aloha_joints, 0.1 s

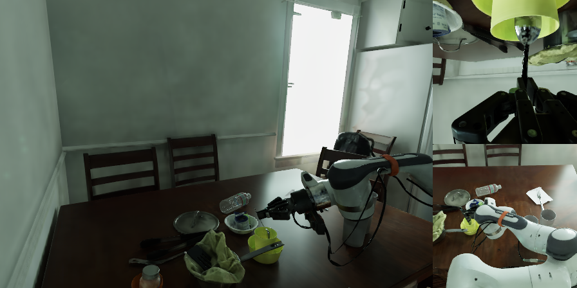R joints -112 82 66 -141 -20 175 -83, 549 -142 155, 75 54 -39, -57 82 4, 10. Camera 202 573 563, 59 -78 -21, -79 -61 3
[-1.949, 1.440, 1.152, -2.456, -0.342, 3.053, -1.455, 0.12]

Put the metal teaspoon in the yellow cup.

[-1.924, 1.525, 1.086, -2.400, -0.380, 3.064, -1.538, 0.00]
